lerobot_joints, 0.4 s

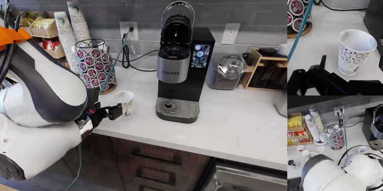R joints -41 14 -17 -144 115 118 17, 419 -358 125, 93 -2 -37, 2 -99 11, 89. Camera 56 -606 483, 76 23 -60, 27 -96 -3
{"j1.pos": -40.7, "j2.pos": 14.0, "j3.pos": -17.1, "j4.pos": -144.3, "j5.pos": 114.8, "j6.pos": 118.3, "j7.pos": 16.6, "grip.pos": 100}

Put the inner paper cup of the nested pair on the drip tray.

{"j1.pos": -44.1, "j2.pos": 27.2, "j3.pos": -15.7, "j4.pos": -143.4, "j5.pos": 127.2, "j6.pos": 100.3, "j7.pos": 9.0, "grip.pos": 100}
